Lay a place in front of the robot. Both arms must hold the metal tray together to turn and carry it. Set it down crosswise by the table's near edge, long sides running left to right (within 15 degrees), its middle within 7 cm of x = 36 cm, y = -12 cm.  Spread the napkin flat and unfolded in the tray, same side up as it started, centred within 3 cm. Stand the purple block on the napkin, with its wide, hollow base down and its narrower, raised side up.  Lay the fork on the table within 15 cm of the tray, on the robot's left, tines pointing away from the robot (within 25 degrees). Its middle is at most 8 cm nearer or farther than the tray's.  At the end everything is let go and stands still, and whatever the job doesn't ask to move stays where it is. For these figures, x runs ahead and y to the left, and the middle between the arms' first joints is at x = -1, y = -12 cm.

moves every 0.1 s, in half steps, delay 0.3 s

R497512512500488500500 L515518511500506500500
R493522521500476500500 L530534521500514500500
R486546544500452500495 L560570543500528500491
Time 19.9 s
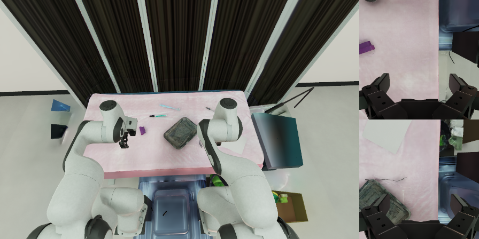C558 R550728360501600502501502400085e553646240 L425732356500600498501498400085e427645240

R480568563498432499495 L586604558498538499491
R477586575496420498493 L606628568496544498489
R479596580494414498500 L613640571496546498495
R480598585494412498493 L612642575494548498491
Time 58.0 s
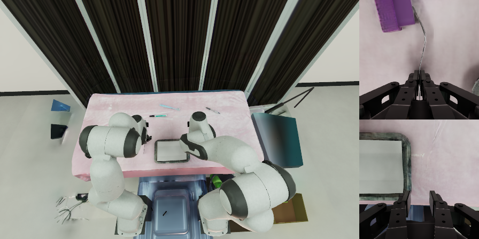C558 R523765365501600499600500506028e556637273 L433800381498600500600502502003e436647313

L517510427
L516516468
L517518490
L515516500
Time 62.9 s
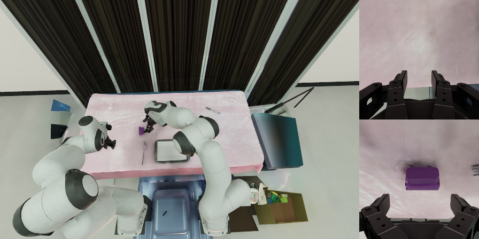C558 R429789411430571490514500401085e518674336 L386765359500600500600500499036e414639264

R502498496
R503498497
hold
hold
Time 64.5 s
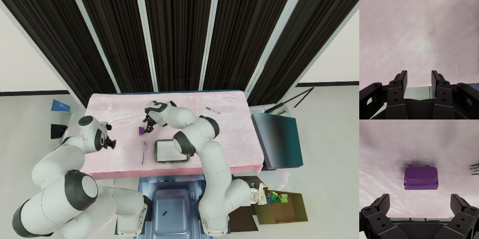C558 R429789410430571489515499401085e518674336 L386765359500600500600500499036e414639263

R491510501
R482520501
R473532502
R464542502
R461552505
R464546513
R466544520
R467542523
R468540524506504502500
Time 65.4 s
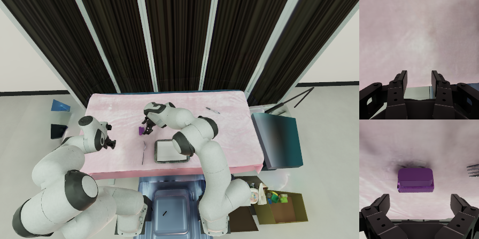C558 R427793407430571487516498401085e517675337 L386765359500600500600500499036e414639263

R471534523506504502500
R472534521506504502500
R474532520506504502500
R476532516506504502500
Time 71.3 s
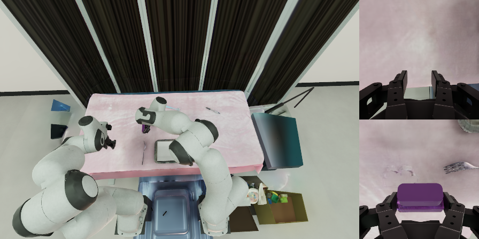C558 R438780399466594491504491400060e514661321 L386765359500600500600500499036e414639263

R633508426492530410490
R631524431495528409490
R627532436495526409490
R619542444497526410490
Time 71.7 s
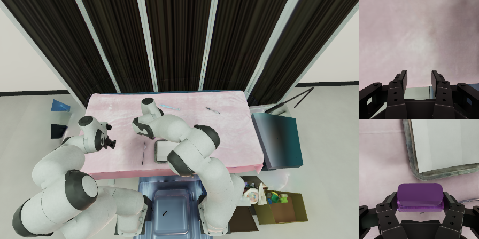C558 R460778383514598485484487402060e511656310 L386765359500600500600500499036e414639263

R613548452498524410490
R585558473501518425490
R560566491503512441490
R533570509505508461490
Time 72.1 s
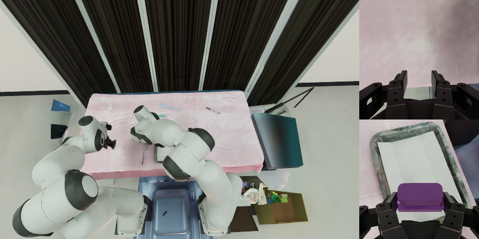C558 R477782371547585476470490405060e506659309 L386765359500600500600500499036e414639263

R516570520506504474490
R505556524508502482490
R499546523507502488490
R496534520508502492490
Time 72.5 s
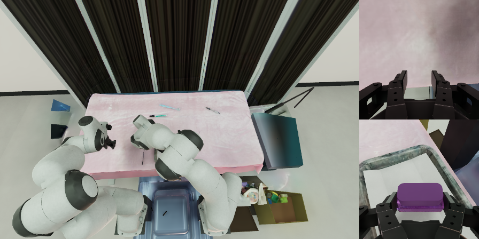C558 R485793367562573472464495407060e498667311 L386765359500600500600500499036e414639263

R495528517509502495490
R495524513509502495490
R495522511508502497490
R494518510506502496490
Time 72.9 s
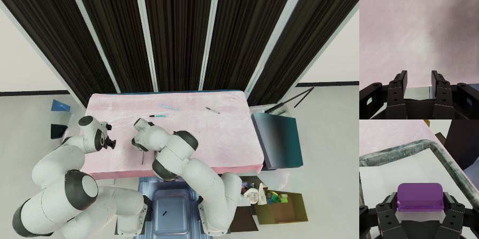C558 R486799368565571472464496407060e495672313 L386765359500600500600500499036e414639263

R496516509506502496490
R496514509506502496490
R494512510506502496490
R494510510506502496490
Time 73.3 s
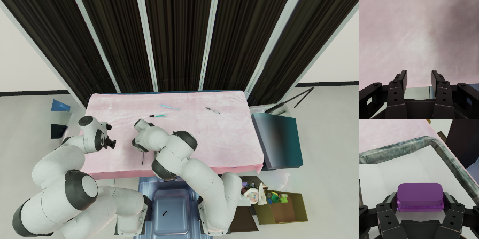C558 R486801368565571472464497407060e495673313 L386765359500600500600500499036e414639263

R494510510506502496490
R494510510506502496490
R494510510506502496490
R494508510
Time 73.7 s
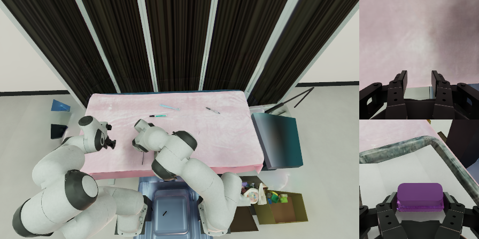C558 R486801368565571473464497407060e494673313 L386765359500600500600500499036e414639263

R496508509
R497508507
R497508507
R497506507
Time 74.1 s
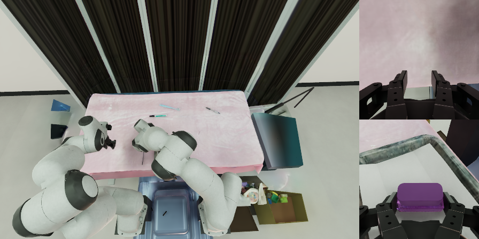C558 R486801368565571473462499407060e494674313 L386765359500600500600500499036e414639263

R497506507
R497506507
R499502502
R501496498499500502490
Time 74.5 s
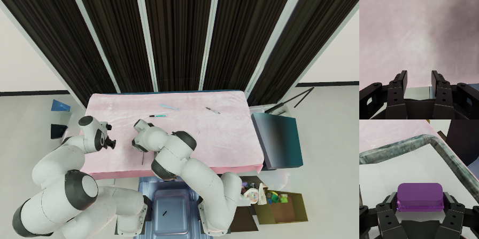C558 R485801368565571473462499407060e494674313 L386765359500600500600500499036e414639263

R502496496499500502525
R502496496499500502525
R502496496499500502525
R502494496499500502519
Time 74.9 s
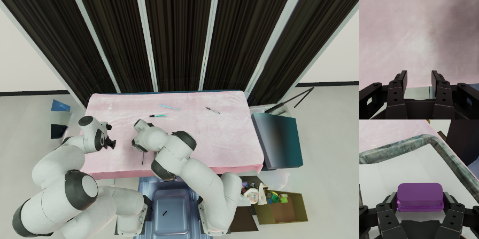C558 R485801368565571473462499407060e494674313 L386765359500600500600500499036e414639263

R503494497499500502510
R503494497
R503492497
R503492497
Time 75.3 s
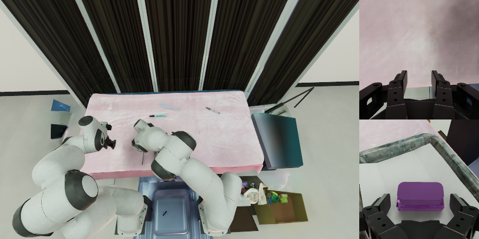C558 R485802368565571473462500407085e494675313 L386765359500600500600500499036e414639263

R503492497
R503494497
R504494495
R504494495
R502496494
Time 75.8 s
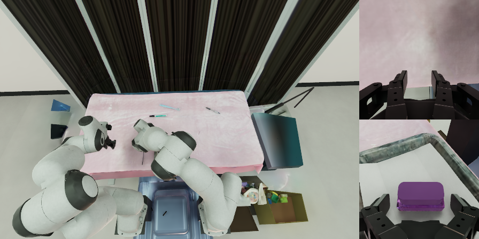C558 R485802368565571473462500408085e494674313 L386765359500600500600500499036e414639263

R498482499
R493466501
R484434506
R477404508
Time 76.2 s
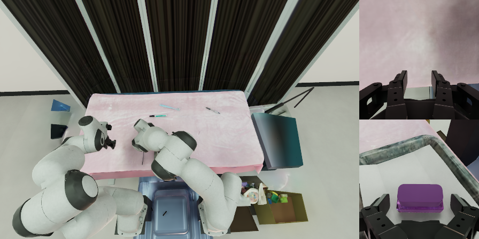C558 R485801368565571473462499407085e494673313 L386765359500600500600500499036e414639263

R494388508500500504500
R510382513504498510500
R561390515513498527500
R610400507518498540500
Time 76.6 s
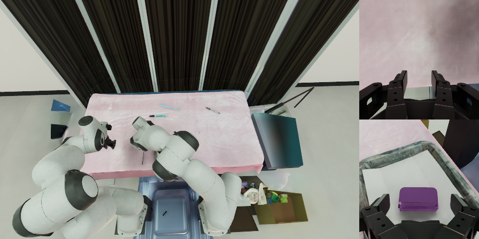C558 R482789369562574473462498408085e500666310 L386765359500600500600500499036e414639263

R646410498523498553500
R662414485525498560500
R663414477524498566500
R656414474527498570500
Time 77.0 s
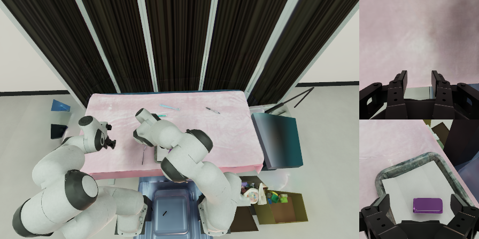C558 R492777374550584480462500407085e515653304 L386765359500600500600500499036e414639263

R636420475525498565500
R618426478525498558500
R583440483521496543500
R556454491517496531500
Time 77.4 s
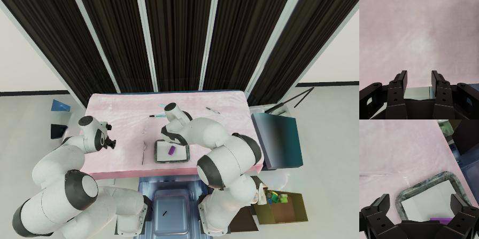C558 R519764373517598491462498408085e551639290 L386765359500600500600500499036e414639263

R529472497513498516500
R516484504509498504500
R511494511508498497500
R513498516507500494500
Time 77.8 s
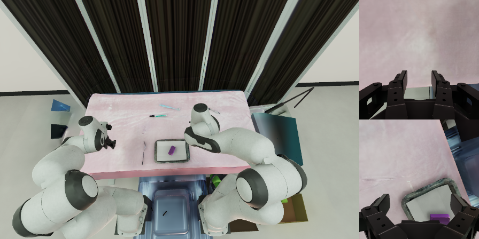C558 R527758370499600497463497407085e571639279 L386765359500600500600500499036e414639263

R515498517505500493500
R515496517505500493500
R515496517503500493500
R512496514502502494500
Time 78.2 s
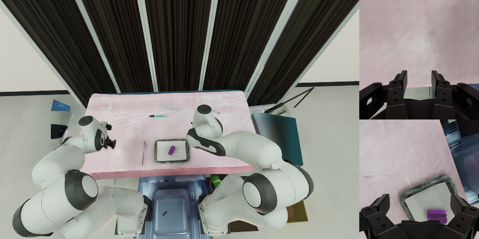C558 R526758370497600499464498407085e574640276 L386765359500600500600500499036e414639263

R508498512
R504498510
R501500509
R500500506
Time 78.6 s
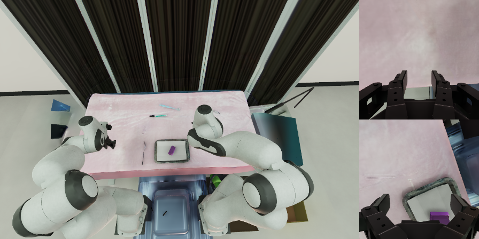C558 R528758371498600500464499407085e574640276 L386765359500600500600500499036e414639263

hold
hold
hold
hold
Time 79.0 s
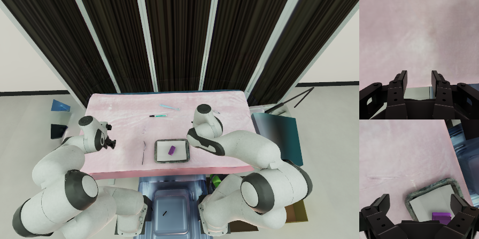C558 R528758372500600500464500407085e572639276 L386765359500600500600500499036e414639263

R497498497
R497498497
R497498497
R497498497
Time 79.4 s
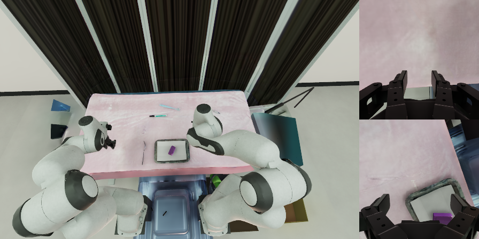C558 R528758372500600500463500407085e572639277 L386765359500600500600500499036e414639263

R497498497
R497498497
R497498497
R497498497
R497498497
R497498497
R499498497
R499500497
R499500497
R500500496
R500500496
R500500496
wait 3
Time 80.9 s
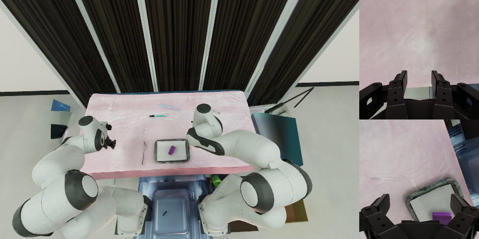C558 R528757372500600500463500407085e572639276 L386765359500600500600500499036e414639263

done
